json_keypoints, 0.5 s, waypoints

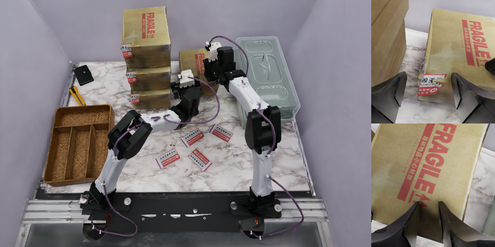R 571 -103 144, 74 39 -55, 47 -88 1, 26. L 507 2 141, 98 21 -7, 22 -96 15, 64. Camera -133 -19 982, 46 1 -89, 4 -100 1
{"right": {"points": [482.7, -149.7, 210.5, 560.5, -82.7, 144.3, 582.2, -123.3, 144.7]}, "left": {"points": [389.6, -22.6, 149.5, 515.8, -38.4, 147.7, 497.6, 42.9, 134.6]}}

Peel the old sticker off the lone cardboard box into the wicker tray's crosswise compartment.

{"right": {"points": [480.8, -150.5, 202.2, 557.0, -85.0, 132.8, 578.2, -125.5, 132.9]}, "left": {"points": [398.5, -26.2, 142.2, 524.5, -43.7, 143.9, 507.8, 37.4, 128.8]}}
